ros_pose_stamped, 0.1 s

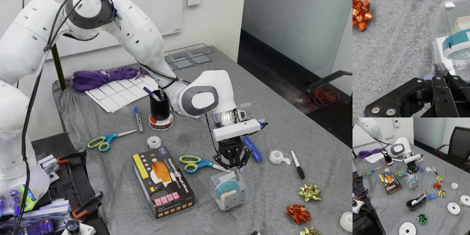R 608 -261 74, -2 -56 -83, -96 25 -14, 4. Camera 113 -830 882, 35 71 -61, 90 -45 -1
pose: {position: {x: 0.6083, y: -0.2607, z: 0.0739}, orientation: {x: 0.566, y: -0.770, z: 0.230, w: 0.184}}
gripper: {position: 0.0037}

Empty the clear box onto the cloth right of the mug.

pose: {position: {x: 0.6073, y: -0.2558, z: 0.0728}, orientation: {x: 0.558, y: -0.763, z: 0.251, w: 0.210}}
gripper: {position: 0.0003}
